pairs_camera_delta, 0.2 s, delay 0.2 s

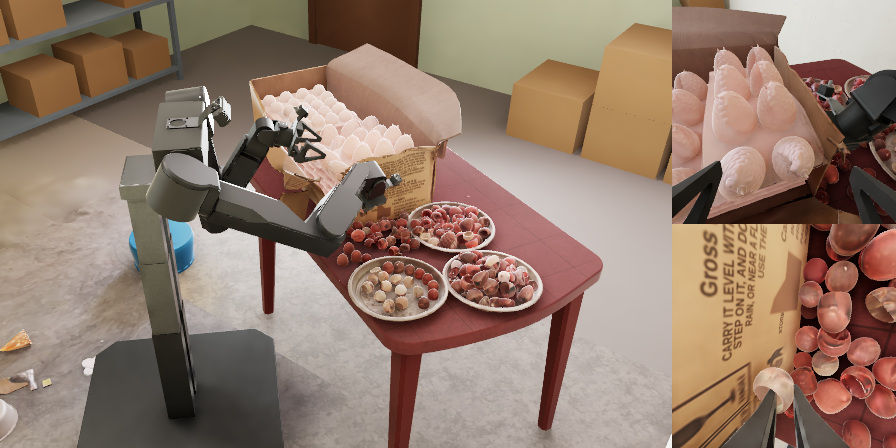R 88 -50 2066, -8 50 86, 48 78 -41, 13. L -48 -225 2016, 92 23 32, 14 57 -81, 99. Camera 1217, 0 -83 -56

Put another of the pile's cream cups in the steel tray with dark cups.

R: position x=+3 y=+1 z=-3 rotation rx=+0.1 ry=+0.3 rz=+0.5 grip=-5
